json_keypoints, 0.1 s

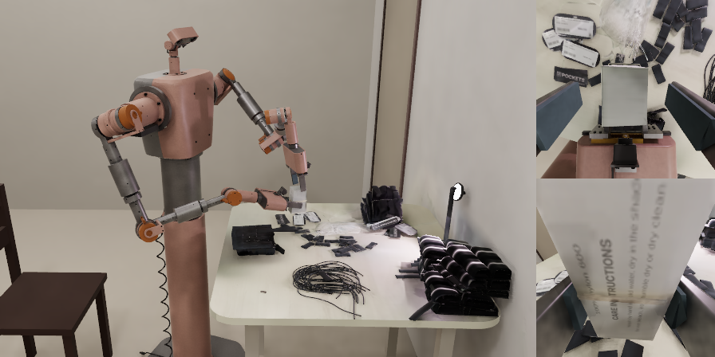R 467 79 145, 74 62 -27, 65 -76 1, 41. L 474 86 223, 13 11 -99, 63 -77 -1, 73. Camera 990 -1676 917, -32 88 -34, 94 34 0
{"right": {"points": [378.3, 4.1, 177.3, 446.8, 102.1, 145.0, 486.6, 55.3, 145.7]}, "left": {"points": [458.5, 72.8, 340.8, 503.4, 50.5, 222.3, 444.3, 122.5, 222.9]}}

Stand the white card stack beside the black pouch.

{"right": {"points": [377.8, 5.7, 178.3, 449.0, 100.9, 147.2, 483.5, 60.5, 147.8]}, "left": {"points": [465.3, 77.6, 367.5, 512.1, 53.1, 249.1, 450.0, 128.9, 249.4]}}
